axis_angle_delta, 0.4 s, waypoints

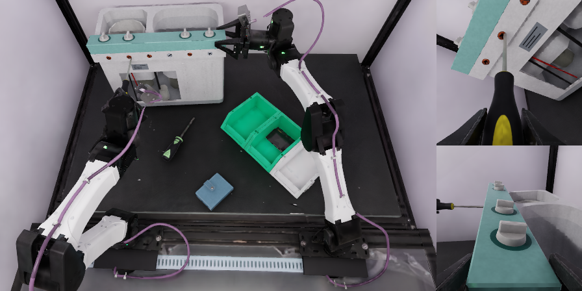R 540 51 311, 4 100 3, 100 -4 -1, 57. L 336 315 282, 91 32 -25, -5 -52 -85, 26. Camera -176 22 955, 47 3 -88, 4 -100 -1

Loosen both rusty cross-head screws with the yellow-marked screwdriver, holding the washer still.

right rotation: 0.77 0.42 0.49 0.1; gripper: 5.1
left position: -0.5 -0.3 -1.1; rotation: -0.29 -0.80 0.53 4.4; gripper: 1.5
